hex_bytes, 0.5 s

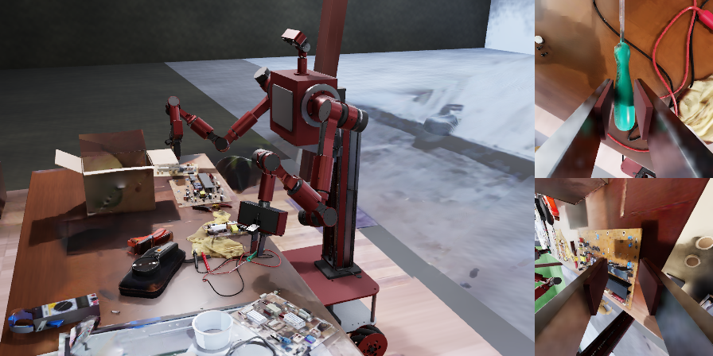R -423 743 2341, 13 76 -64, -28 64 71, 32. L -34 785 1474, -16 96 -23, -79 1 61, 20. Base. Head 0 47. Camera 851, 0 34 94, 100 0 0

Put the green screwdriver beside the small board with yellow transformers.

800800800800800800AA350FB617016B5813C3DFFF800800800800800
